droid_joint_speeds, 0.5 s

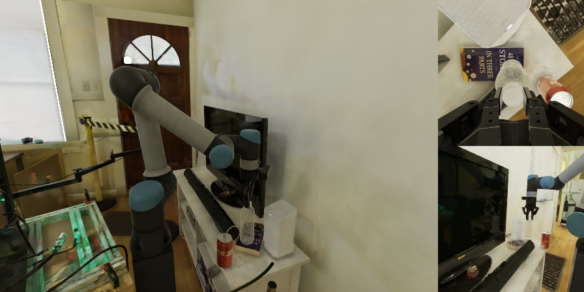R joints -209 -97 132 -125 -90 16, 391 -62 229, 0 0 -100, -71 -70 0, 27. Camera -44 -722 676, 40 88 -25, 91 -42 0

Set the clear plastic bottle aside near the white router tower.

[0.00, 0.00, 0.00, 0.00, 0.00, 0.00, 0.37]
